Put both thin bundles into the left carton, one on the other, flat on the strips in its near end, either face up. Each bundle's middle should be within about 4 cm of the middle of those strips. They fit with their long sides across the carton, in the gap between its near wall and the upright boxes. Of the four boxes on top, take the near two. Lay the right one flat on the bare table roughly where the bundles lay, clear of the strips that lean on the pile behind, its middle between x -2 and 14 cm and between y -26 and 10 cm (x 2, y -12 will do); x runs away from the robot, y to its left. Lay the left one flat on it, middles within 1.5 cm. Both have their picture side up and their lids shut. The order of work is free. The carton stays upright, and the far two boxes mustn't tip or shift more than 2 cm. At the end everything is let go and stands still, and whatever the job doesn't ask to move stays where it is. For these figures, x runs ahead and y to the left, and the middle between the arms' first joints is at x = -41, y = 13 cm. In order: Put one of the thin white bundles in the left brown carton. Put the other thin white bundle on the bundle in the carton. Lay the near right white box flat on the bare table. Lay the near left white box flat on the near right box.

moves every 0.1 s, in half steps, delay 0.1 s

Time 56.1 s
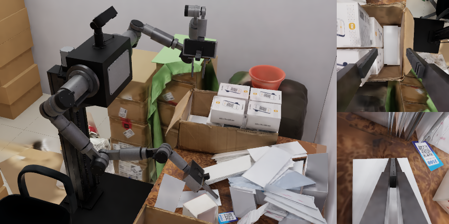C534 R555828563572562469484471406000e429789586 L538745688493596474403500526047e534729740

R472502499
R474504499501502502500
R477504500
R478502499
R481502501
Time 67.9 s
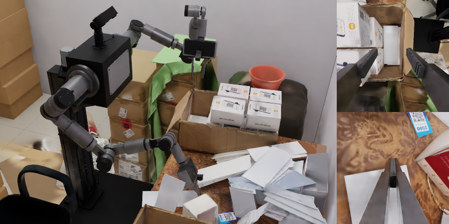C534 R539829560546580462482467407000e436785589 L538745688493596474403500526047e534729740

R499492498
R486474533
R476456564
R486474543
R496492512
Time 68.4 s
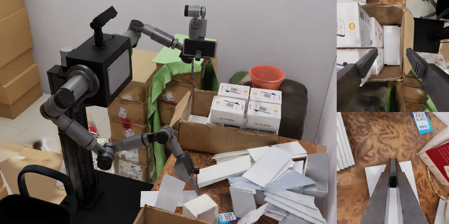C534 R535824567544581463483467407000e435785592 L538745688493596474403500526047e534729740

hold
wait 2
R489500506502500499518
R478498510506502498518
R474498511507502495512
R475498513505502496500
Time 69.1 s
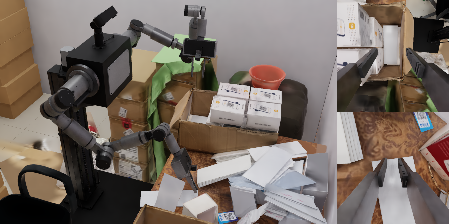C534 R532823569545582464481469407018e433786594 L538745688493596474403500526047e534729740

R475500513506502498500
R475498513505500496500
R474498511505502496500
R475500513506502498500
R486500509
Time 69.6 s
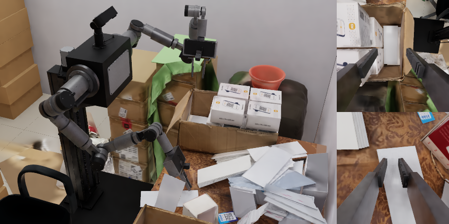C534 R525823572547582467479474406018e426790596 L538745688493596474403500526047e534729740

R486498507503502497517
R478498510505502496517
R474500511507502495508
R474498511507502495500
R474498511505502496500
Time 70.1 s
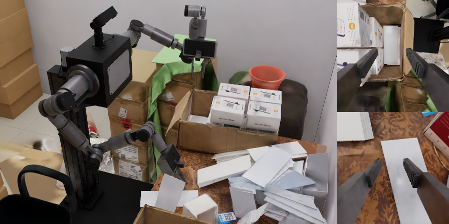C534 R520822575550582470477480405035e420792598 L538745688493596474403500526047e534729740

R474498511507502495500
R474498511508502497500
R474498511506502498500
R476498509509502495505
R474498505512504491505
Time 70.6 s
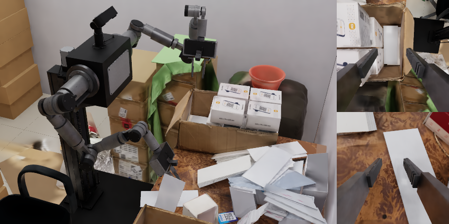C534 R513821578552582475474487404037e413794600 L538745688493596474403500526047e534729740

R471498502512504491500
R472500504512504491500
R474500503512504491500
R475498501514504491500
R474498499516506490500
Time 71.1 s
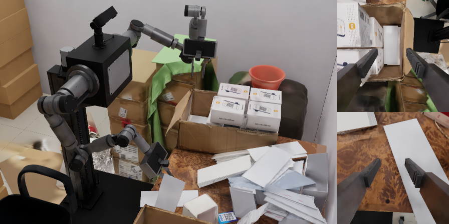C534 R506821579558580482470500405040e402796601 L538745688493596474403500526047e534729740

R471498498516506490500
R474500499514504491500
R476500498514504491500
R473498497517506489500
R471498496517506489500
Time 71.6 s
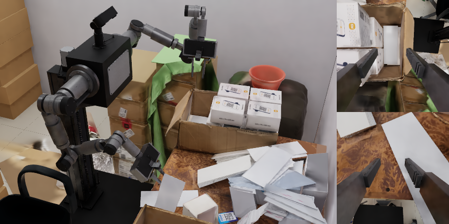C534 R499820578565576491466517408040e390796602 L538745688493596474403500526047e534729740

R475498496514504491500
R478498497514504491500
R474498499516506490500
R471498498517506489500
R476498498516504490500
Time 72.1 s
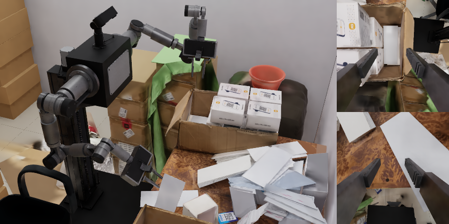C534 R492819578571570498464534413040e378795602 L538745688493596474403500526047e534729740

R476500498514504491500
R473498497516506490500
R473498497516506490500
R476498498514504491500
R476498498514504491500
